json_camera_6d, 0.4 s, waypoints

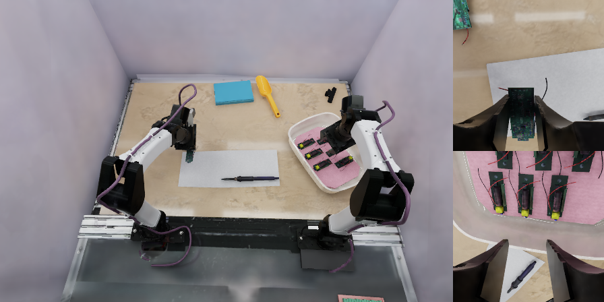R 384 -24 946, 16 20 97, 46 85 -25, 47. L -148 -16 1018, 16 4 99, 99 1 -16, 28. Camera 977, -2 -48 -88
{"right": {"position": [0.384, -0.024, 0.946], "rotation": [0.874, -0.484, -0.042, 0.459, 0.851, -0.254], "gripper": 0.047}, "left": {"position": [-0.148, -0.016, 1.018], "rotation": [0.012, -0.999, 0.042, 0.988, 0.005, -0.157], "gripper": 0.028}}

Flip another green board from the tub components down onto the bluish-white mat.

{"right": {"position": [0.392, 0.022, 1.000], "rotation": [0.868, -0.496, -0.033, 0.461, 0.827, -0.323], "gripper": 0.048}, "left": {"position": [-0.162, 0.015, 1.067], "rotation": [0.103, -0.988, 0.113, 0.992, 0.094, -0.081], "gripper": 0.010}}
